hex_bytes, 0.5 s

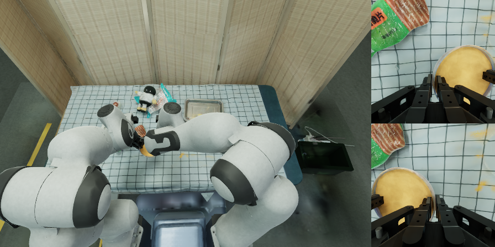R -111 966 482, -21 98 0, 98 21 4, 7. L -223 964 476, 21 98 3, 98 -21 4, 7. Camera 1099, 1 84 54, 100 -1 0

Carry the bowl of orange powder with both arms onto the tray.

B38BD77288107ED7FDFFCB2ABE28E2800800800FFF
